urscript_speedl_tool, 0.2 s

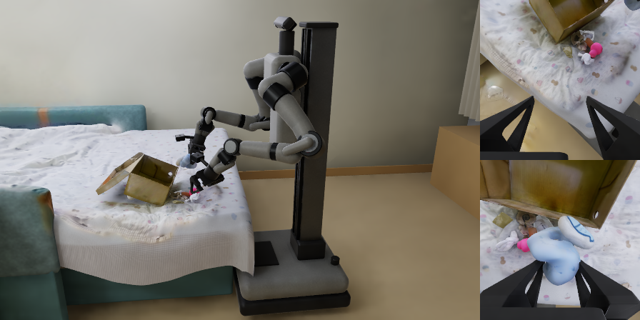R -228 688 1876, -35 93 -9, -23 0 97, 48. L -156 681 1541, -47 79 39, 64 0 77, 89. Base. Camera 1047, 0 34 94, 100 0 0

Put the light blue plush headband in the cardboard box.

speedl(in_tool([0.096, 0.049, 0.000, -0.07, 0.16, 0.38]), a=5) # right
rq_move(136) # right
speedl(in_tool([0.000, 0.000, 0.000, 0.00, 0.00, 0.00]), a=5) # left
rq_move(2) # left
set_base([0.000, 0.000, 0.00])
